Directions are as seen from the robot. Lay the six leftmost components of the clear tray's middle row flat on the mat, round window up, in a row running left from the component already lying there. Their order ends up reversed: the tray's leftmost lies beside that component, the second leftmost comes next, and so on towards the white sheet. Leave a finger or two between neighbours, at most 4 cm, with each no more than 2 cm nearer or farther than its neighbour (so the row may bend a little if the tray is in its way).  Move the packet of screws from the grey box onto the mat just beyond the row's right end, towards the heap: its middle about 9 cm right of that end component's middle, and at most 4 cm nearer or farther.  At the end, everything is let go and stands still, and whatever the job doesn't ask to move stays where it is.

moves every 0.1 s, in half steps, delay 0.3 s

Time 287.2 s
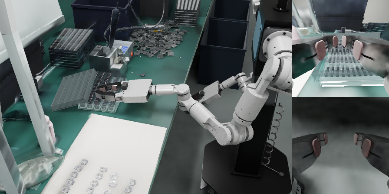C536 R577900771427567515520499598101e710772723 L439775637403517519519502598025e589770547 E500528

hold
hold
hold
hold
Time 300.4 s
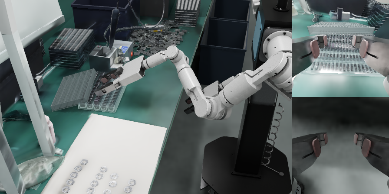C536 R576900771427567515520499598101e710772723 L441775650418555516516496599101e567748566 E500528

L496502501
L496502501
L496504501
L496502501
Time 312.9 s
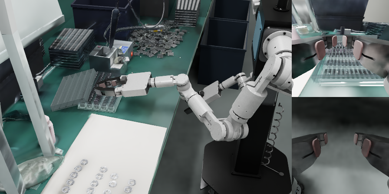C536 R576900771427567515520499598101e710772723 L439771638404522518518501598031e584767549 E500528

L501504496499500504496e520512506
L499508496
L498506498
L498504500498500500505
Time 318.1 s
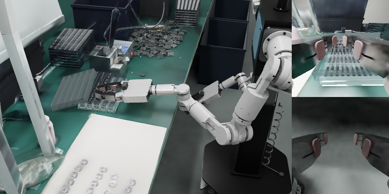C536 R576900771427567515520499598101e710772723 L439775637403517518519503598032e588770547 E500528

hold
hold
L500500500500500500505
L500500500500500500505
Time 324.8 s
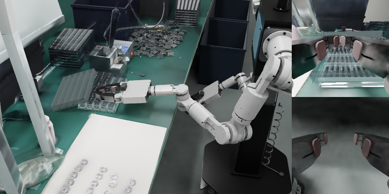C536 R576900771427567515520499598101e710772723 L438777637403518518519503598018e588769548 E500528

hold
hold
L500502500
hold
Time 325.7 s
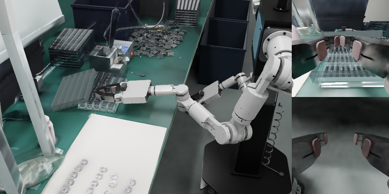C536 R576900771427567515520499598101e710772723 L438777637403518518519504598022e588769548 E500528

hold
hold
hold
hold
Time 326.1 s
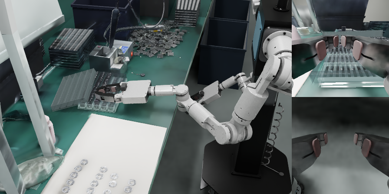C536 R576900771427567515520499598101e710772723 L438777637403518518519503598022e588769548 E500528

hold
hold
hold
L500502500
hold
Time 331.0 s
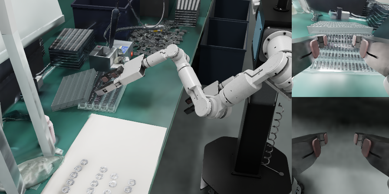C536 R576900771427567515519499598101e710772723 L442774651419556516516495599102e567748567 E500528

L500504500
L500504500
L500504498
L498504498
L498504500
L500504500
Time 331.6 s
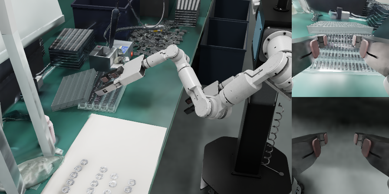C536 R576900771427567515519499598101e710772723 L442775651418556516516495599102e567748567 E500528

L500504498
L498504498
hold
hold
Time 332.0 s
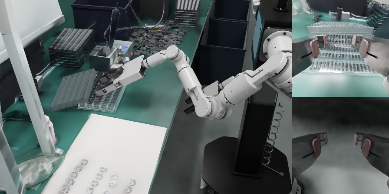C536 R576900771427567515519499598101e710772723 L441775651418555516516496599102e568748567 E500528

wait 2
L498500500
L494502503
L494502503
L494502501
L492502502
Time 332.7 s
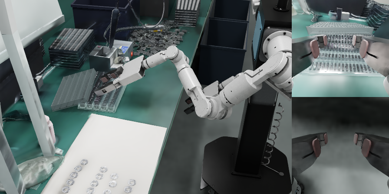C536 R576900771427567515519499598101e710772723 L441775651418555516517496599102e567748567 E500528

L492504502
L496502501
hold
L502500498
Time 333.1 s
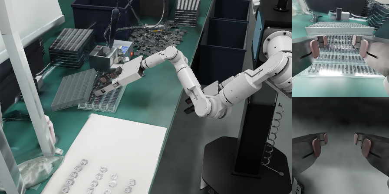C536 R576900771427567515519499598101e710772723 L439776652418555516517496599102e567747567 E500528

L504498497
hold
hold
L498502500
L496502501
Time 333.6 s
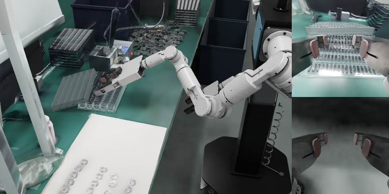C536 R576900771427567515519499598101e710772723 L440776652418555516516496599102e567747567 E500528

hold
hold
L502500500
L504498499
hold
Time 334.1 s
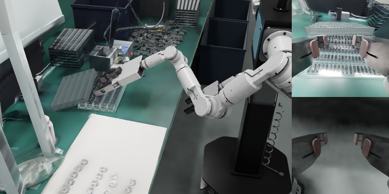C536 R576900771427567515519499598101e710772723 L439776652418555516516496599102e567747567 E500528

hold
L498502500
L496502501
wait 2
L502500500
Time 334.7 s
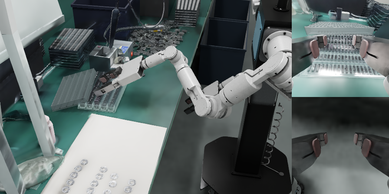C536 R576900771427567515519499598101e710772723 L439776652418555516516496599102e567747567 E500528

L504498499
L502498500e493494495
Le493494497
hold
L496500501
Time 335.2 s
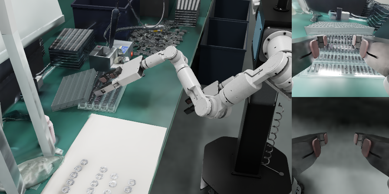C536 R576900771427567515519499598101e710772723 L440776652418555516516495599102e567747567 E500528

hold
hold
hold
L502500500
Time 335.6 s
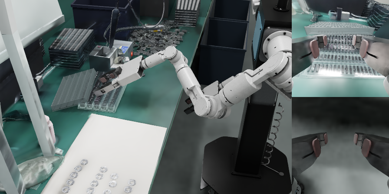C536 R576900771427567515519499598101e710772723 L439776652418555516516496599102e566747567 E500528

L504498499
L504498499
hold
L498500500
L496502501
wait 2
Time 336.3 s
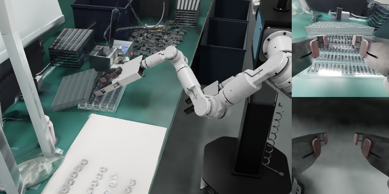C536 R576900771427567515519499598101e710772723 L440776652418555516516496599102e567747567 E500528

hold
L502500500
L504498499
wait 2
L496500499
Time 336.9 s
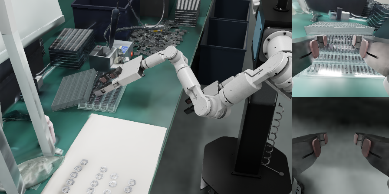C536 R576900771427567515519499598101e710772723 L440776652418555516516496599102e566747567 E500528

L496502501
hold
hold
hold
hold
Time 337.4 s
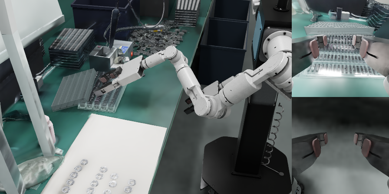C536 R576900771427567515519499598101e710772723 L440776652418555516516496599102e566746567 E500528

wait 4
L500498500
L498494498
L494490501
L492488502
L492486502
L496484491499500506472
L498486478498500511472
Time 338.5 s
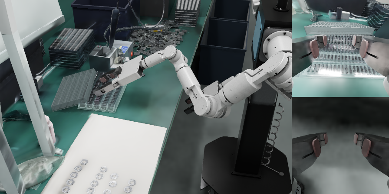C536 R576900771427567515519499598101e710772723 L439776652418556516516495599102e566746567 E500528

L499490474498502513500
L499490474500502512500
L499492476500502510500
L498494480498502509500
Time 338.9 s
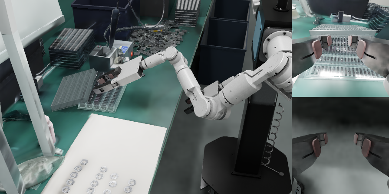C536 R576900771427567515520499598101e710772723 L438773648415551515516497599071e567748563 E500528

L500498482499500515482e533538483
L505500483500500518483e547550480
L509510482501502516500
L505508483501502514500
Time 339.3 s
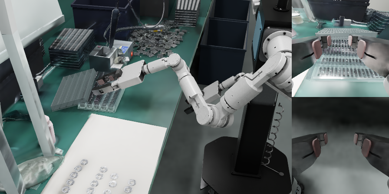C536 R577900771427567515520499598101e710772723 L437770644410541516517499599053e570754556 E500528

L504508487498500509500e530524496
L504504491498500509484e535526501
L504504491500502510483
L504506489500502510500
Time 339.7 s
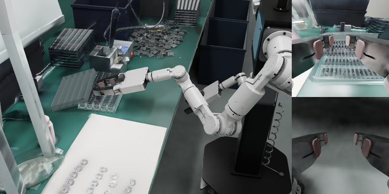C536 R576900771427567515520499598101e710772723 L438772640407532517518500598056e577762552 E500528

L502502487500500510500
L502504491500500510500e529520494
L502504491498500509500e530520498
L504506491499500506500
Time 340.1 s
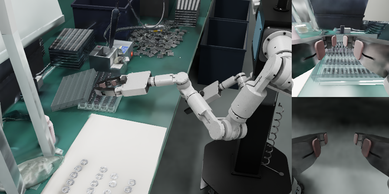C536 R576900771427567515520499598101e710772723 L439771639404523518519501598038e584766549 E500528

L501502496
L500504498498500502495
L500502498
L498504498
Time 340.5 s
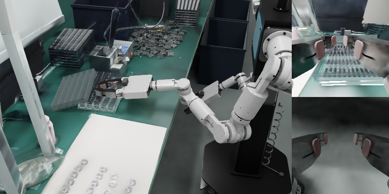C536 R576900771427567515520499598101e710772723 L440772638404519518519502598035e587768548 E500528

L498504500500500500505
L500504500e511506504
L500504498e513506504
L497504496
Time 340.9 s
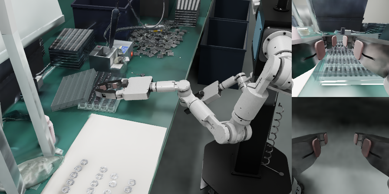C536 R576900771427567515520499598101e710772723 L439773637403519518519502598032e588769548 E500528

L498502500
L500504500498502502505
L500504500
L498504498
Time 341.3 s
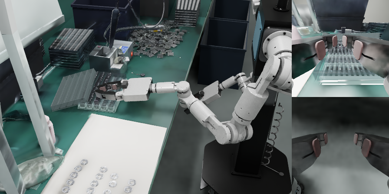C536 R577900771427567515520499598101e710772723 L439774637403519518519502598033e589770548 E500528

L498502498
L500500498500500502505
L500498500500500502505
hold
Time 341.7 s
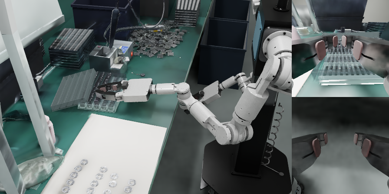C536 R577900771427567515520499598101e710772723 L439775637403518519520502598030e589770547 E500528

hold
hold
hold
L500500500500500500506
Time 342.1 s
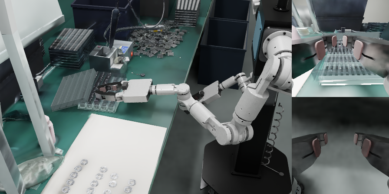C536 R577900771427567515520499598101e710772723 L439775637403517519520502598026e589770547 E500528

hold
hold
hold
hold
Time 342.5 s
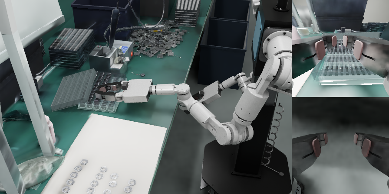C536 R577900771427567515520499598101e710772723 L439775637403517519520502598032e589770547 E500528

L500498500500500500505
L500500500500500500505
hold
hold
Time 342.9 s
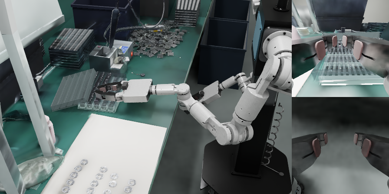C536 R577900771427567515520499598101e710772723 L439775637403517519520502598033e589770547 E500528

hold
hold
L500498500500500500505
L500500500500500500505
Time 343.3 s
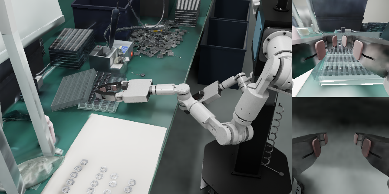C536 R577900771427567515520499598101e710772723 L439775637403517519520502598025e589770547 E500528

hold
hold
hold
L500500500500500500505
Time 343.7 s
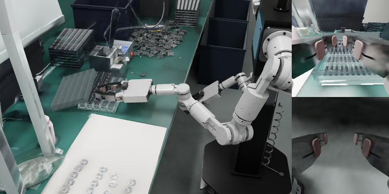C536 R577900771427567515520499598101e710772723 L439775637403517519520502598029e589770547 E500528

hold
hold
hold
hold
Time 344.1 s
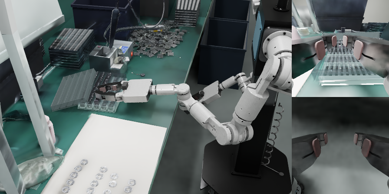C536 R577900771427567515520499598101e710772723 L439775637403517519520502598032e589770547 E500528

L500498500500500500506
L500498500500500500505
hold
hold
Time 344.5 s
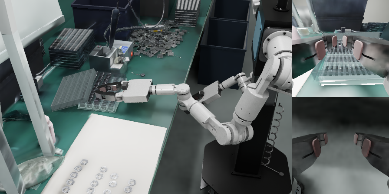C536 R577900771427567515520499598101e710772723 L439775637403517519520502598032e589770547 E500528

hold
L500500500500500500505
L500500500500500500505
hold
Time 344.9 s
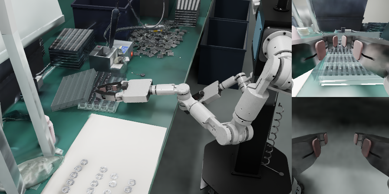C536 R577900771427567515520499598101e710772723 L439775637403517519520502598030e589770547 E500528

hold
hold
L500500500500500500505
hold
